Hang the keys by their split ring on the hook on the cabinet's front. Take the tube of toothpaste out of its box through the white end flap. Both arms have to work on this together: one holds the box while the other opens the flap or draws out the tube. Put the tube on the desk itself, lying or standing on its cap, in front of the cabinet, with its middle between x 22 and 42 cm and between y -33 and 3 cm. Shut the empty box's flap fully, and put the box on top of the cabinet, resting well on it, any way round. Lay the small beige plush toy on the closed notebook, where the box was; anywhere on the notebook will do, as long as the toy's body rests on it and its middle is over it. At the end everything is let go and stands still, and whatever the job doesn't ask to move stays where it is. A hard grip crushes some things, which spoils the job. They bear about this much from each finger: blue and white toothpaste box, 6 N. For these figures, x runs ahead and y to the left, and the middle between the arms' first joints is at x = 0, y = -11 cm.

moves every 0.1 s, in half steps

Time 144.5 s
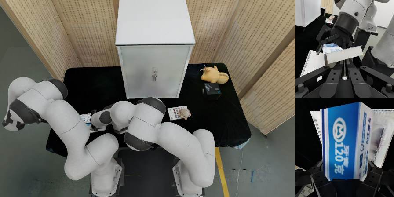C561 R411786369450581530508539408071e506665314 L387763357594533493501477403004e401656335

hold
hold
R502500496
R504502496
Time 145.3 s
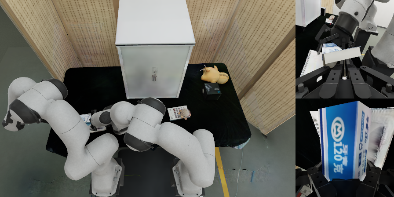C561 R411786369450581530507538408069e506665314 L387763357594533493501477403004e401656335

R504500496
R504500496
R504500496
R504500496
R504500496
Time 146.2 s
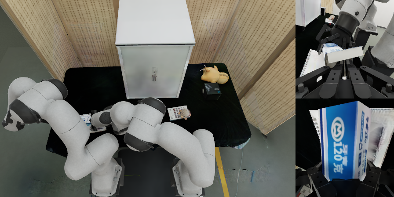C561 R411786368450581530508538408069e506664313 L387764357594533493501477403004e401656335

hold
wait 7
R500494504 L500496502
R501488506 L500492502
R500488504 L500494502
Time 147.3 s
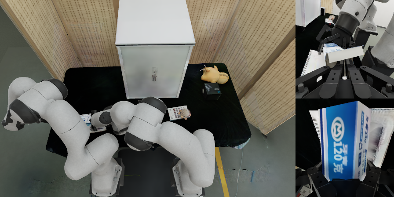C561 R411786368450582530507538408069e506664314 L387763357594533493501477403004e401656335

R501484506 L500492504
R499478508 L500490504
R499478508 L500492502
R497474508 L500490504
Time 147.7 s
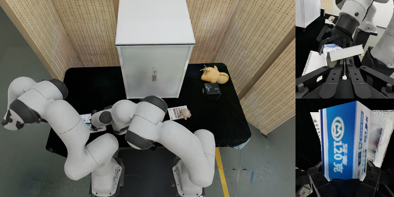C561 R412785369451582529507537408069e507663315 L387762358594533492500477403004e401656335

R495468509 L500490504
R493468509 L502492502
R493470509 L502492502
R493474509 L502494502
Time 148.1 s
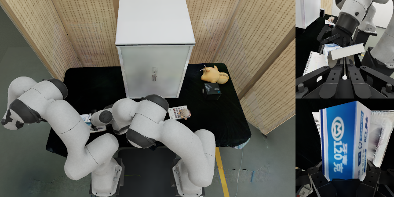C561 R412784369451582529508537408069e509662316 L387762358594533492500477403004e401656335

R493476509 L502496500
R491478509 L502496500
R491478509 L502496500
R491480509 L502496500
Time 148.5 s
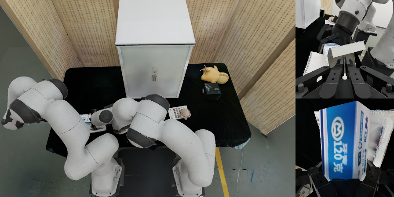C561 R412783369451582529508538408069e509661316 L387762358594533492500477403004e401656335

R493486507 L502496500
R494492505
R496500500
R496504500 L504500498
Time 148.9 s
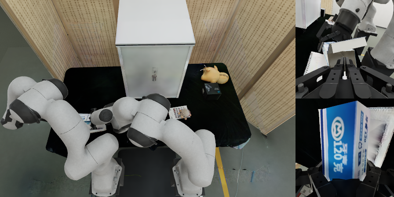C561 R412781370450582530508538408069e510660316 L387761358594533492500477403004e401655334

R496504500 L504502498
R496504500
R496504500
R496504500
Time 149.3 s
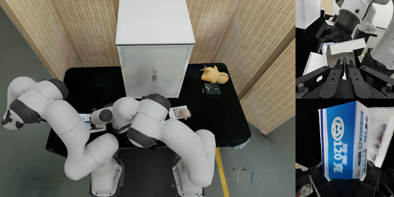C561 R412781370450582530508538408069e510660316 L387761358594532492500477403004e401655334

R496504500 L498504500
R496504500 L496504502
R496504500 L498502502
R496504500 L498502502
R496504500
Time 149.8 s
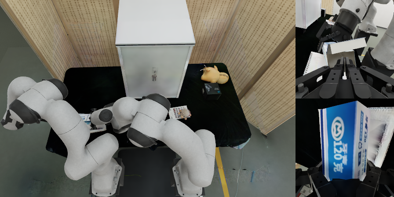C561 R412781370450582530508538408069e510661316 L387761358594533493501477403004e401655334

R496504500
hold
hold
hold
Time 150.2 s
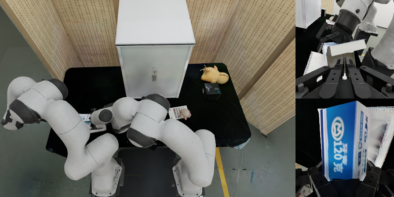C561 R411782370450582530508538408069e509661316 L387761358594533493501477403004e401655334

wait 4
L487494495
L475486493
R506490501500500496500 L452476485
R511482505501502492500 L434466481
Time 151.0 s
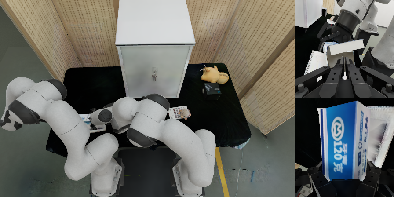C561 R411782370451582530508538408069e510661317 L384760358594534495503478403004e401655333

R515474506501502490500e536466518 L429460478
R519462510501502488500 L431460475498506496496
R548464513502502484500 L447472478496508496514
R576470512502500480500 L464484480495510494500
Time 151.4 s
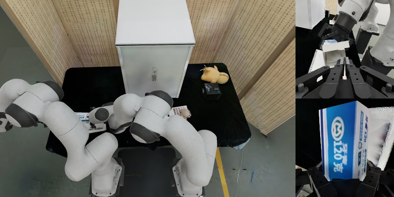C561 R412780372456584532508539408069e513658320 L376755356593536498506480402008e399655331

R604480511499500476500 L493494491496510496500
R619486505499502476500 L516502500498510500491
R596488497498500480500 L518502500498510500486
R598488493498500480500 L531502505500508502490
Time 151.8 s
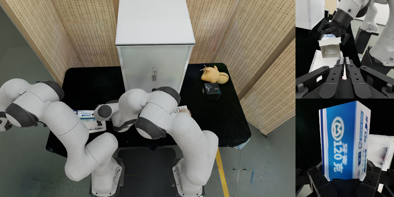C561 R424779376465587534509539408069e519653321 L377754357593536497505480402004e399654331

R602488493498500478500 L541502508503506506500
R585488490498498482500 L535500506503504506500
R594488494498498482500 L541498509505502508500
R602488497498500480500 L544498513507500509496
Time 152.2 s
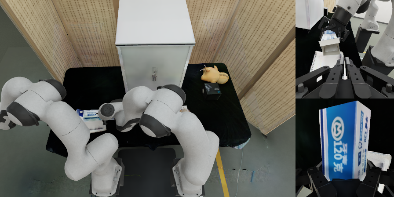C561 R434780378472590534511538408069e523649321 L381755359592538496504481402004e402652331

R588488492498498484500 L537498510505500508514
R594488494498498482500 L542498513505500508500
R602488493498500480500 L546498515505500508500
R585488490498498482500 L538500514505500506491
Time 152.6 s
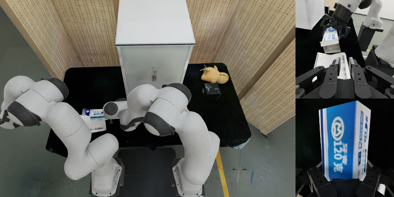C561 R445780380480591535512538408069e527646321 L387755361591541498505484401016e407648329

R592488492496498482500 L542500515505500508486
R600488493498500480500 L544500517505498508489
R585488490496498482500 L536498514505498508500
R592488492496498482500 L542498515505500508500
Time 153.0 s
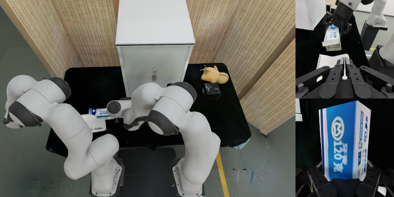C561 R455780382487593535513537408069e531644321 L392756363590544500507487401004e410644327

R600488493498498480500 L546498517505500508500
R585490489496498482500 L538498514505500506496
R593490490498498482500 L542498515505500508514
R602490493498500480500 L544500517505498509500
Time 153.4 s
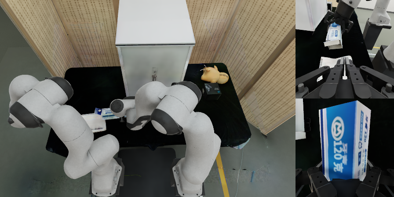C561 R465780383495593536514536408069e534642320 L397756365588547502508489401008e414641325

R586490492498498482500 L536500514505500508500
R592488494498498482500 L542498515505500508491
R600488495498498480500 L544498519505500508486
R586488492496496484500 L536498516505500508490
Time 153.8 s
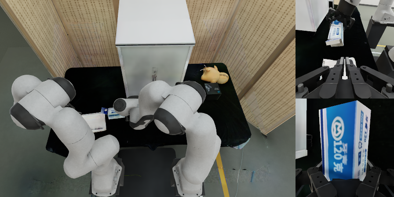C561 R476781385503593536515535407069e537640320 L402756367586550504509492401004e418638322

R594488494496496482500 L540498518505500508500
R602490497498496480500 L544498517507500509500
R586490492498496482500 L536498514505500508500
R586490492498496482500 L538498514505500508496
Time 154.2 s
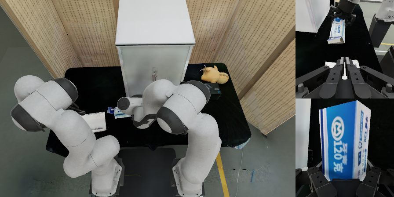C561 R486781387511593536516534407069e540638319 L407756370585553506511495401004e421636320

R583490491498496482500 L536498514505500508514
R581490491498496484500 L534498516505500508500
R565490489497496488500 L528498513503500506500
R561488487497494488500 L523498511503502506491
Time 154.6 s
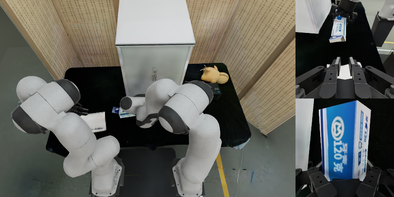C561 R494781389516592536516533407069e542638319 L411756371583555508512497401016e424634317

R555488486497494488500 L521498510502502504486
R555490486497494488500 L519500510502502504489
R551490486497494490500 L517500510
R549490487497494490500 L515500510502502504500
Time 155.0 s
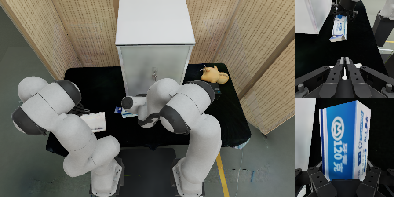C561 R498781389520591536517533407069e543637319 L414756372582556509512498401004e425633316

R547490485497494490500 L515500510
R545490485497494492500 L515498510502502504496
R543490485497494492500 L515498508502502504514
R538490484495494492500 L513498509
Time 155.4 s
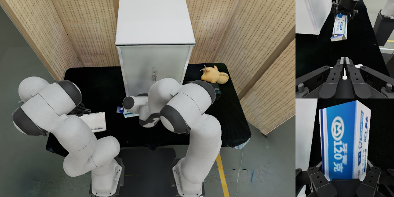C561 R501781390522591536517532407069e543637319 L415756373582557510512499401008e426633315

R534490482495494494500 L509498507
R528490481495494494500 L507498505502502502491
R526490481495494494500 L505500506502502502486
R524490481495494494500 L505500506500502502490
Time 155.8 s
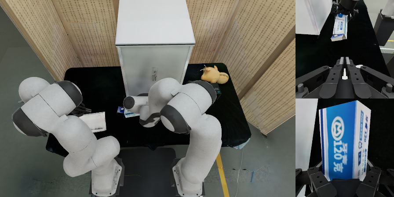C561 R503781390523591536518532407069e544637319 L416756373582557510512500401004e427633314

R524490481496494496500 L505500506
R520490482496496496500 L502500504
R515492486
R507494491
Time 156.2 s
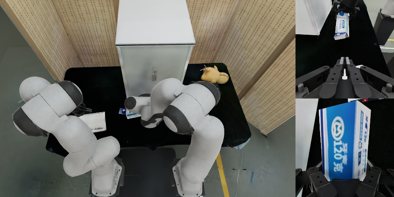C561 R506780388523591535521530407069e546635318 L416756374581557509511500401004e427633314

R500498496
R496502498
R496504498
R496506500
